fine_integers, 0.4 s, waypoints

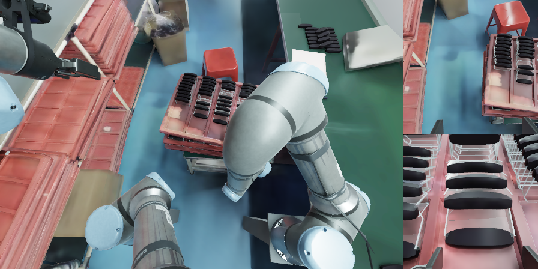R 507 -136 160, 67 -13 -73, -18 -98 1, 87. L 375 364 671, 48 0 -88, 0 -100 -1, 87. Camera 77 1 1010, 40 8 -91, 9 -99 -5
50676,-13584,15972,28455,-2548,11231,8727,37487,36395,67134,-30365,79,-7831,8697

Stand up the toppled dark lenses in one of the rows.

52803,-13759,14994,26478,-2668,14729,8728,37488,36394,67135,-30365,79,-7831,8760
